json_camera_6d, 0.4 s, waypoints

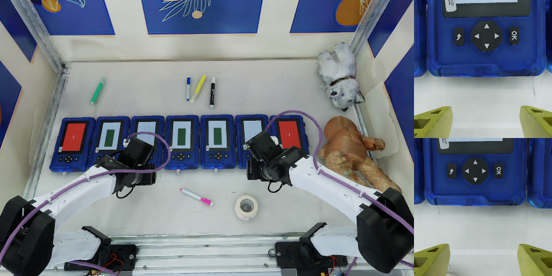R 174 101 972, -2 13 99, 100 0 2, 55. L -213 113 995, -1 9 100, 100 -1 1, 54. Camera 970, -1 -50 -87
{"right": {"position": [0.174, 0.101, 0.972], "rotation": [-0.004, -0.991, 0.131, 1.000, -0.002, 0.018], "gripper": 0.055}, "left": {"position": [-0.213, 0.113, 0.995], "rotation": [-0.008, -0.996, 0.092, 1.000, -0.007, 0.008], "gripper": 0.054}}

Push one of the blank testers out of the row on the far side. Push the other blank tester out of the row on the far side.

{"right": {"position": [0.166, 0.109, 0.996], "rotation": [-0.014, -0.993, 0.113, 0.999, -0.009, 0.046], "gripper": 0.055}, "left": {"position": [-0.213, 0.113, 0.995], "rotation": [-0.007, -0.996, 0.094, 1.000, -0.006, 0.008], "gripper": 0.055}}
